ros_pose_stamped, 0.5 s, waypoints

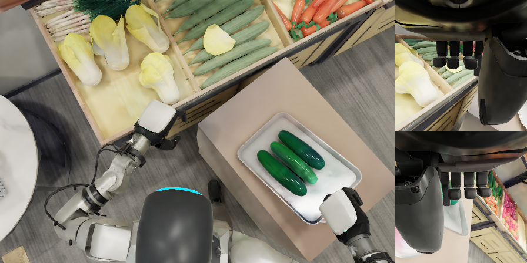R 105 -429 470, 11 -27 -96, 68 72 -12, 52, tips -59 72 183, -64 140 189, -53 90 120, -71 98 115, -89 105 108. L 291 43 442, 13 -62 -78, -91 25 -35, 45, tips -27 -72 187, -29 -134 195, -30 -90 129, -51 -94 125, -70 -100 123. Camera 105 -25 1346, 20 2 -98, 9 -100 0
right_pose: {position: {x: 0.1049, y: -0.4286, z: 0.4700}, orientation: {x: 0.357, y: 0.922, z: -0.106, w: 0.103}}
right_gripper: {position: 0.0525}
right_thumb: {thumb_x: -0.0588, thumb_y: 0.0717, thumb_z: 0.1827}
right_index: {index_x: -0.0642, index_y: 0.1397, index_z: 0.1886}
right_middle: {middle_x: -0.0529, middle_y: 0.0902, middle_z: 0.1201}
right_ring: {ring_x: -0.0709, ring_y: 0.0982, ring_z: 0.1150}
right_little: {little_x: -0.0891, little_y: 0.1051, little_z: 0.1080}
left_pose: {position: {x: 0.2906, y: 0.0426, z: 0.4424}, orientation: {x: 0.530, y: -0.779, z: 0.309, w: 0.128}}
left_gripper: {position: 0.0446}
left_thumb: {thumb_x: -0.0274, thumb_y: -0.0716, thumb_z: 0.1871}
left_index: {index_x: -0.0294, index_y: -0.1336, index_z: 0.1949}
left_middle: {middle_x: -0.0301, middle_y: -0.0900, middle_z: 0.1290}
left_ring: {ring_x: -0.0509, ring_y: -0.0941, ring_z: 0.1247}
left_little: {little_x: -0.0697, little_y: -0.1004, little_z: 0.1228}

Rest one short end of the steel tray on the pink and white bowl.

right_pose: {position: {x: 0.1058, y: -0.4312, z: 0.4731}, orientation: {x: 0.357, y: 0.922, z: -0.108, w: 0.108}}
right_gripper: {position: 0.0597}
right_thumb: {thumb_x: -0.0587, thumb_y: 0.0719, thumb_z: 0.1826}
right_index: {index_x: -0.0642, index_y: 0.1393, index_z: 0.1885}
left_pose: {position: {x: 0.2907, y: 0.0427, z: 0.4425}, orientation: {x: 0.530, y: -0.779, z: 0.310, w: 0.128}}
left_gripper: {position: 0.0507}
left_thumb: {thumb_x: -0.0274, thumb_y: -0.0721, thumb_z: 0.1869}
left_index: {index_x: -0.0294, index_y: -0.1333, index_z: 0.1948}
